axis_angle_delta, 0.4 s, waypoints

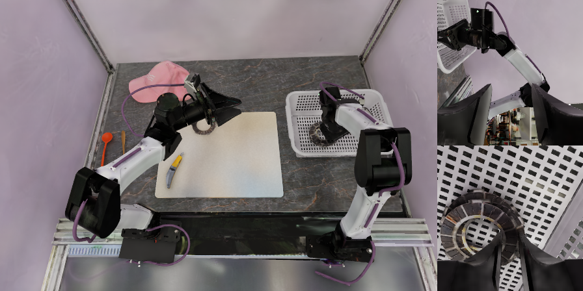R 385 -302 34, 22 -44 -87, -88 -47 1, 20. L 314 45 307, 52 -86 3, -7 -1 100, 48. Camera -133 5 945, 44 10 -89, 11 -99 -6

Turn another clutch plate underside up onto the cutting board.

right position: -0.1 0.0 2.8; rotation: -0.30 0.95 -0.01 0.2; gripper: 0.0
left position: 0.0 0.0 0.0; rotation: -0.37 -0.93 0.03 0.2; gripper: 4.8
